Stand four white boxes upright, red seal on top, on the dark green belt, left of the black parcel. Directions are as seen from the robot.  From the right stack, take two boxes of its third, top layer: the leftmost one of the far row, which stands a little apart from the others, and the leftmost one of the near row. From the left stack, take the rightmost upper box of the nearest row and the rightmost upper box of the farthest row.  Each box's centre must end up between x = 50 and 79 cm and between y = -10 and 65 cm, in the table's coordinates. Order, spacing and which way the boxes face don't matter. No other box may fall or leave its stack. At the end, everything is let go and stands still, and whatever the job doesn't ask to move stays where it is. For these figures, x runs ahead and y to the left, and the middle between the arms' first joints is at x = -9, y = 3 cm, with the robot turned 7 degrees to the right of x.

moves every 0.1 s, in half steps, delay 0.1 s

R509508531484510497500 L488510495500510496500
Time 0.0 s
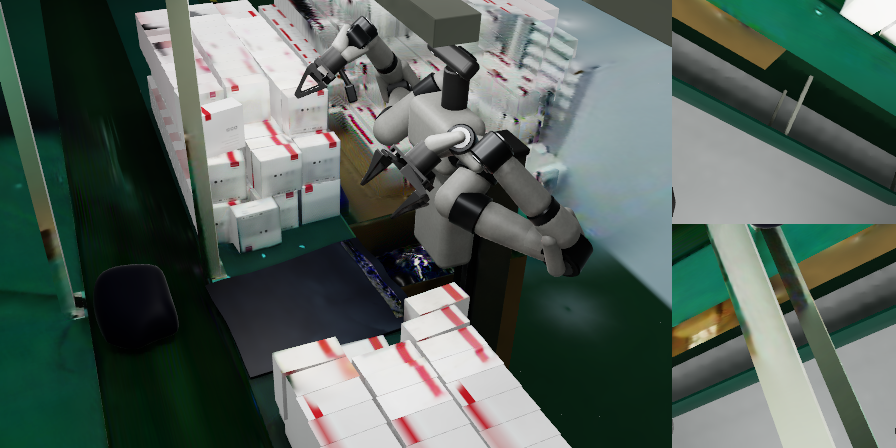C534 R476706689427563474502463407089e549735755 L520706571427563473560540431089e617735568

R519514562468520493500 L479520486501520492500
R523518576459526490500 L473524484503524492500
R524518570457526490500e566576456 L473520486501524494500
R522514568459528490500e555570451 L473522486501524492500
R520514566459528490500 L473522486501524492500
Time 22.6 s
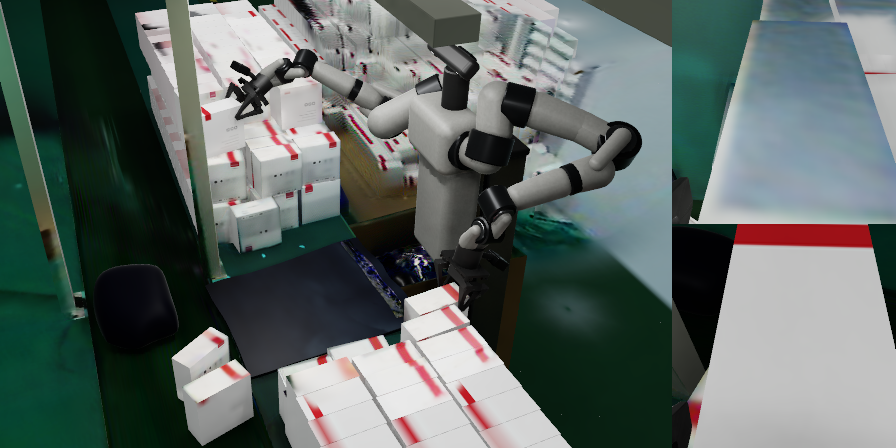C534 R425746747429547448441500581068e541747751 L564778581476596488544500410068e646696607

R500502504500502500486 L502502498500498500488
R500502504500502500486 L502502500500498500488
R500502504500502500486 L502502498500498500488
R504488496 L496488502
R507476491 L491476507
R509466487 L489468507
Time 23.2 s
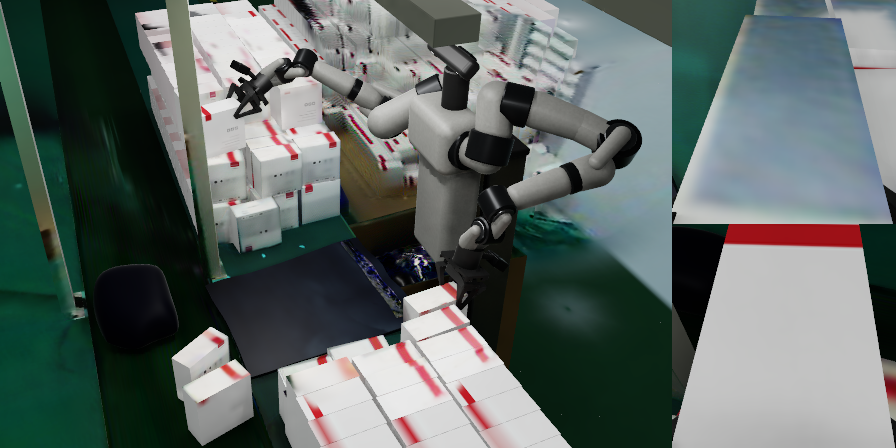C534 R425746748429548448441501581062e541747751 L564778581476596488544500410060e646694607

R509458485 L485466513
R505466490 L493480507
R500480496 L500494504
R498488498 L502500504
R498488498
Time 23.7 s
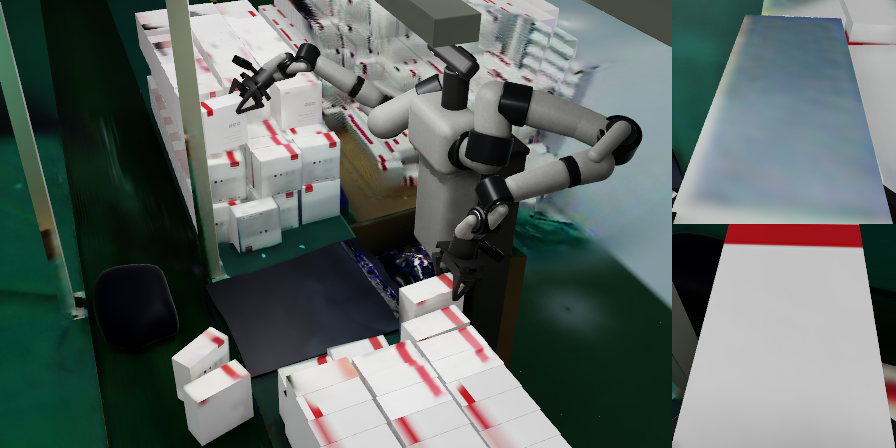C534 R427742746429548448442501581062e541746751 L561773582476596487545499410060e645692606

R498488498
R498488498
R498490498
R500492498
R500496498
hold
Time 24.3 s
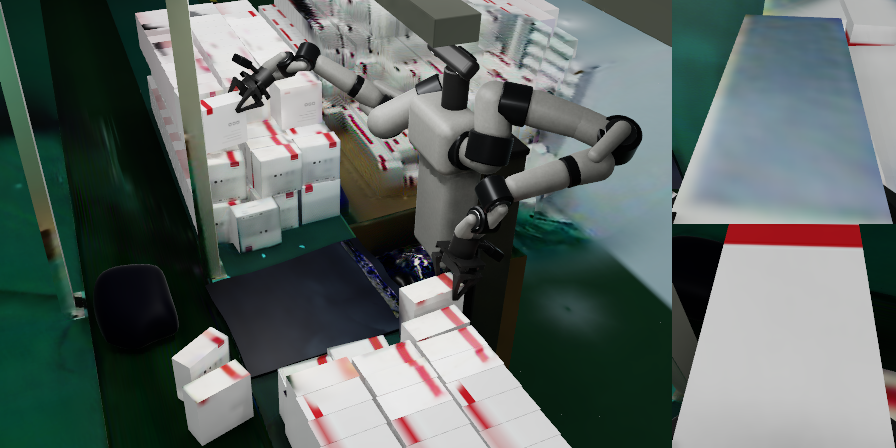C534 R427740745429548448441501581062e541747751 L561773582476596487545499411060e645691605

hold
hold
R538494459500494500490 L455494484
R575486420498488502490 L410490468500498500490
R595488400496484502490 L385488456494500501490
R596504408496486498490 L393496463
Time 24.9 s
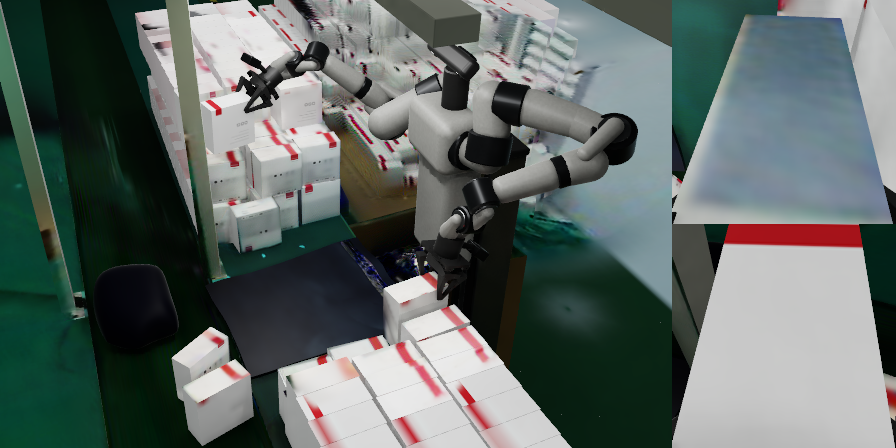C534 R436736734431546445437498578062e546749750 L550770579475596487547501412060e636684592

R596514410496474498490 L393496464500500498490
R592518412496464500490 L387496460498498500490
R576532430496458498490 L387498458498496500490
R563538447498454498490 L385500458498496500490
R550552456498452498490 L384502452498494502490
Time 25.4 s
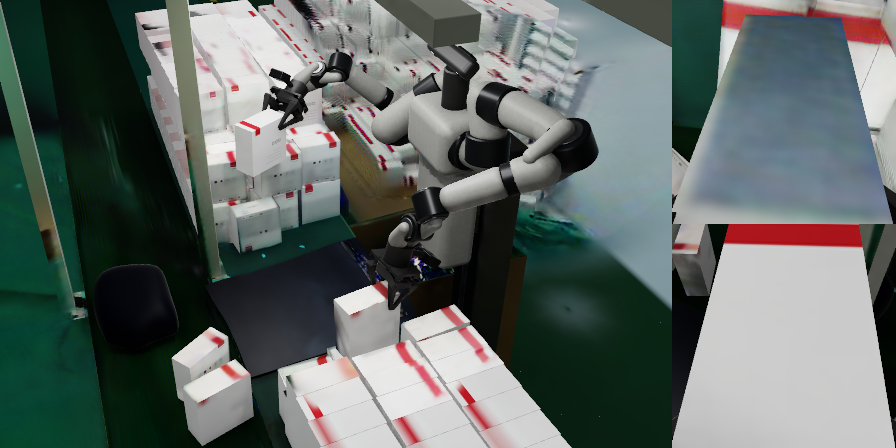C534 R457738713447545428420500559062e558755746 L526769570476596487550500413060e610675570

R542562459500454498490 L384504452500494502490
R534590451500460496490 L386506452500492500490e403534457
R527608442500464498490 L386504452498492500490e407544462
R518624437500476496490 L392512454500492498490
R507626440500488496490 L402522455503494494490
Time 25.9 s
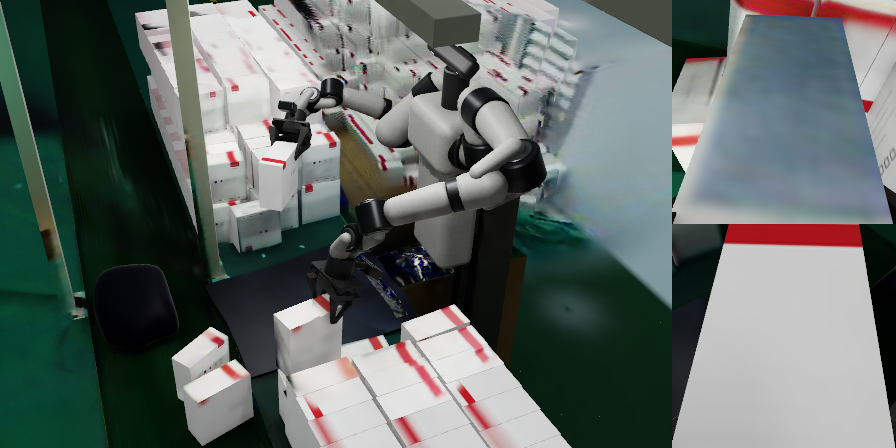C534 R466758698480544413403500522062e564756747 L493768555475595483557500418060e582681559

R496618433e499524488 L385508456502494500490
R488610427500500500490e485526487 L379498459500494504490
R470580411500512504490 L383506460500494502490e400570501
R454564402500520504490 L387518460500494500490e392582513
R445542389500522502490 L414558468
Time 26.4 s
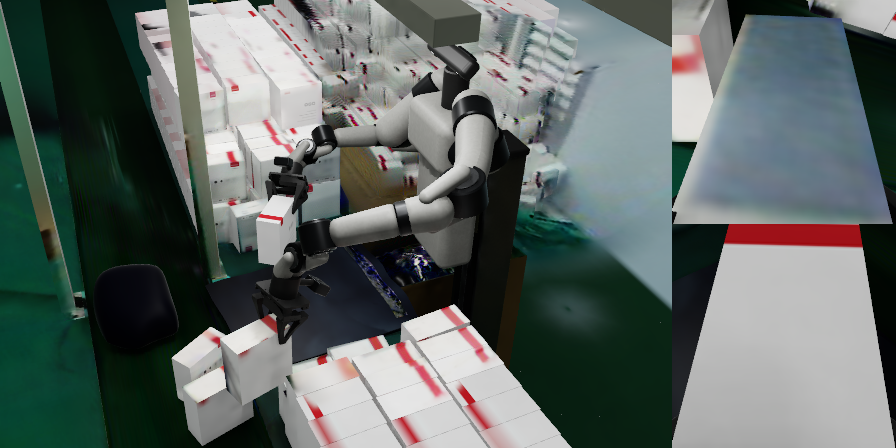C534 R463787678478545413403502525062e560760745 L465768542477596483563501422060e558694558

R440530386502528502490 L445598483500498496490
R434518386502530504490 L468612499
R430512383499530506490 L477610510
R424514387498528504490 L483606507e468578521
R419514389498526504490e420536405 L482602498e465578529
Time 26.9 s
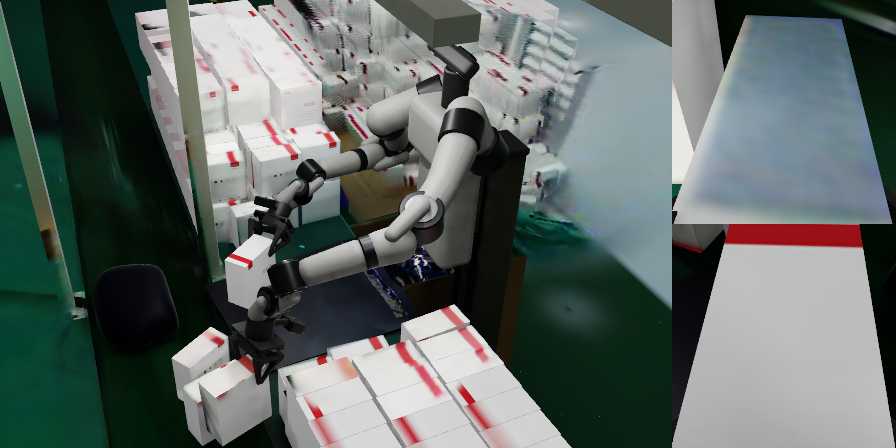C534 R449798648458547422412502548062e541766736 L456792536479596481565499424060e541712564

R423506395498520504490e426526401 L492590505
R429500397498514504490 L497574516
R428500401498508504490 L491544513
R432504400498504504490 L485524509
R433500398496504504490 L487518509
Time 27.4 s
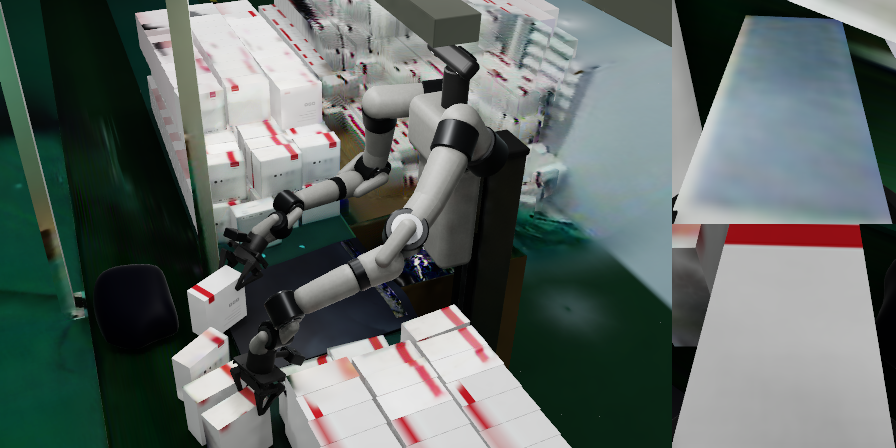C534 R431805625447549430420501560062e524771712 L456811535480596481566499425060e535724569

R433496394494502503490 L491522509
R452504411494500503490 L493512507
R468514431496498504490 L495504506
R490524459 L495502506502502500518
R504526476 L495502508500502500518
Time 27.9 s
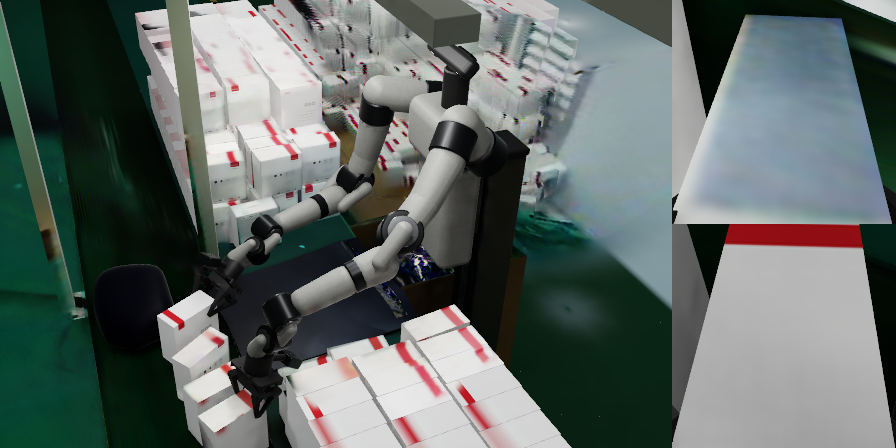C534 R418810608445547431422500563062e513768693 L454813535479596481566500425061e533726572

R503518486 L497502510502502500514e504504498
R505518486 L498502504
R505508484 L504468504
R507504487 L515444513
R509504489 L518422506
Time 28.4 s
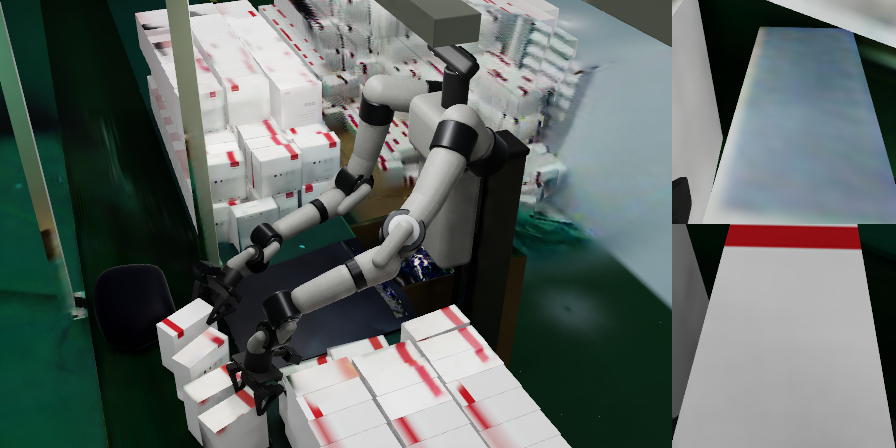C534 R417814607444546431422500563062e513767690 L455812540480597484564501423076e535724570

R509504489 L514404481494494503500e563458447
R509504489 L517412487494496501500e556464457
R509504491 L520424502
R507504495 L514458497
R505502494 L507484489
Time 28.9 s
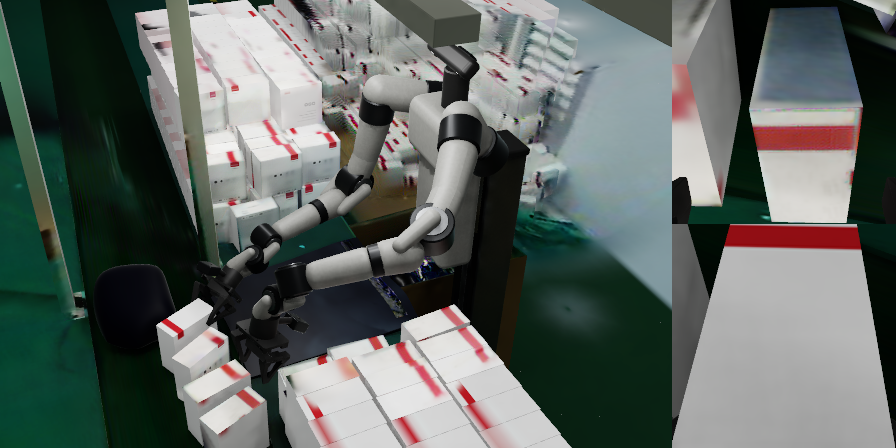C534 R417814607444546431422500563062e513767689 L458792542479596483564500423076e547715560

R505500494 L499494494
R504500496 L498496498
hold
hold
hold
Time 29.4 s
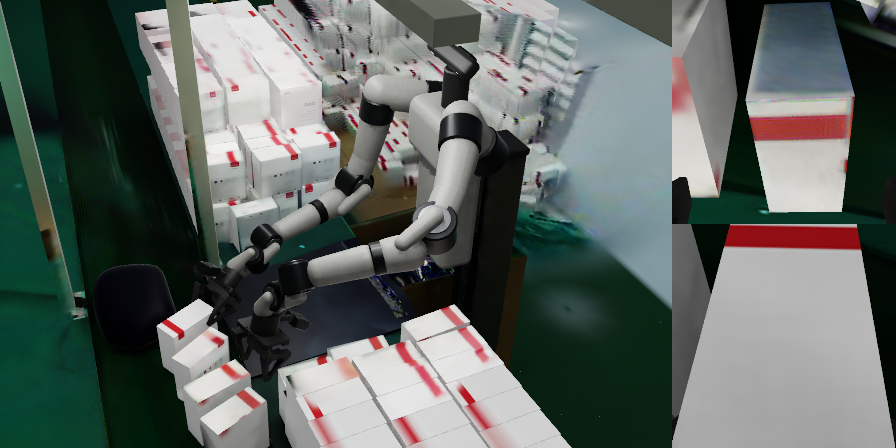C534 R417814607445546430422500562062e513767689 L459791541479596482564500423076e548714559

R502502498500500500516
R502502498500500500516
R500498500500500500513
R495498506
R512480529
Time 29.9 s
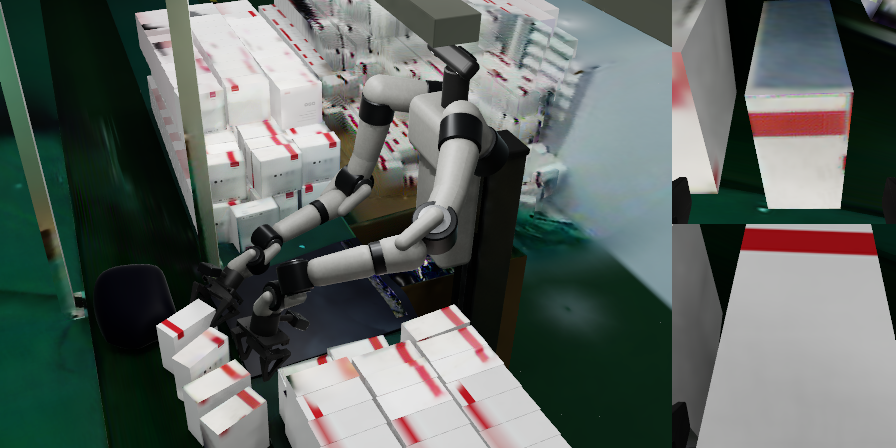C534 R418814605445545430421500562076e513768690 L458791541479596482564500424076e548714559

R530460549
R539458562
R544472566
R528490543
R508504521
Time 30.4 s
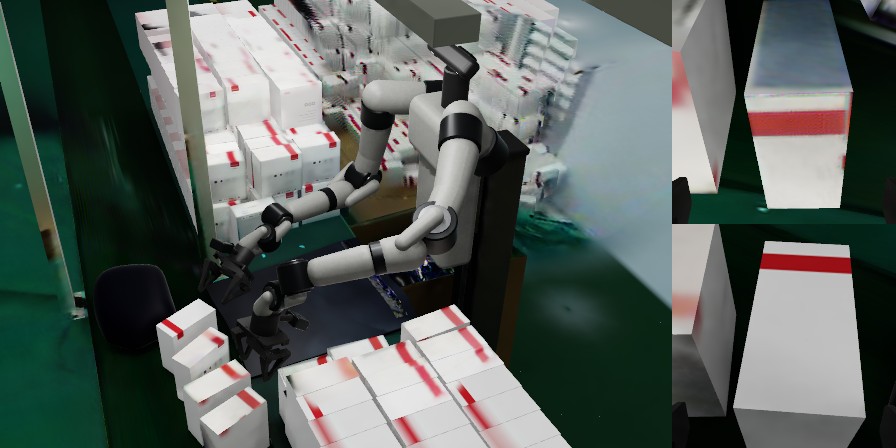C534 R425802614445544429421500561077e519771702 L458791541479596482565500424076e548714559

R499510510
R499506506
R497506506
R497506508
R499504506
R500504504
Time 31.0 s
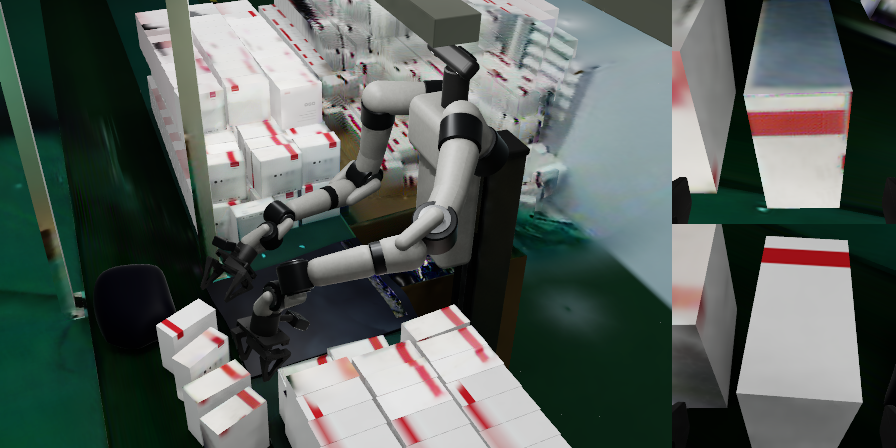C534 R426802615445544429421500561077e520771704 L458791541479596482565500424076e548714559

R500504504
hold
hold
hold
hold
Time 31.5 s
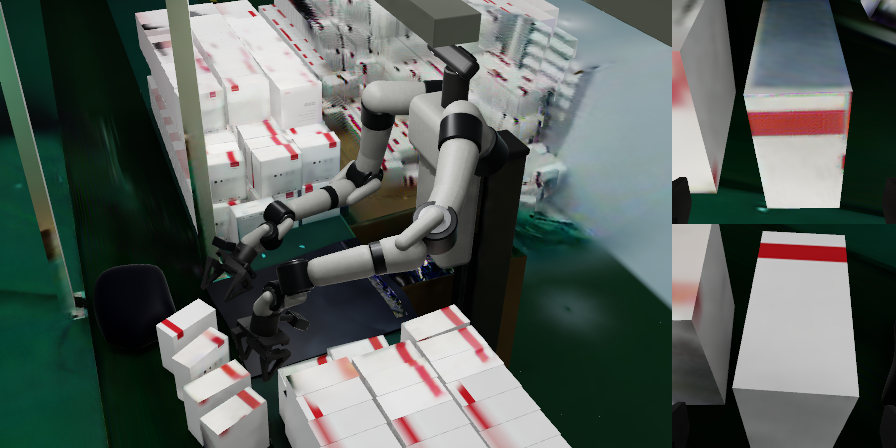C534 R426802616445545429421500561077e520771704 L458791541479596482565500424076e548714559

hold
hold
hold
hold
hold
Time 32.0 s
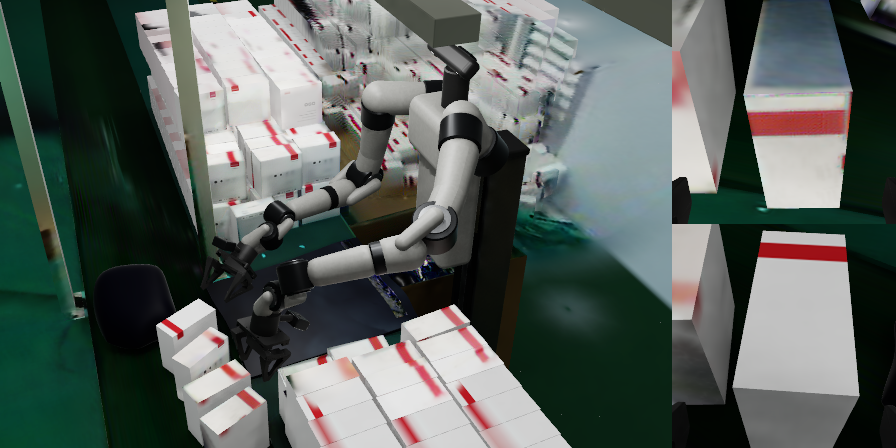C534 R426803616445545429421500561077e520771704 L458791541479596482565500424076e548714559

hold
hold
hold
hold
hold
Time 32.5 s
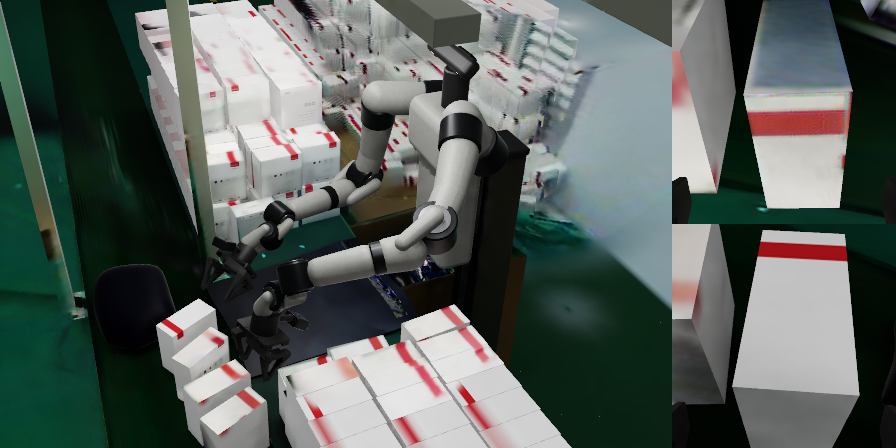C534 R426803616445545429421500561077e520771704 L458791541479596482565500424076e548714559

done
